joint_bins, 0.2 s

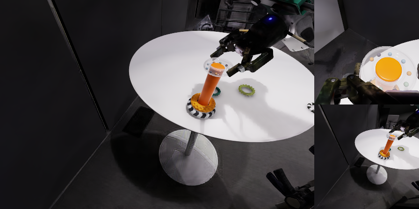R joints -7 16 11 -126 72 128 51, 564 200 194, 13 80 -59, 98 -18 -2, 85. Camera 294 519 431, 62 -29 -73, -42 -91 0

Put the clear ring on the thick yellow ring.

128 141 129 131 134 132 115 131
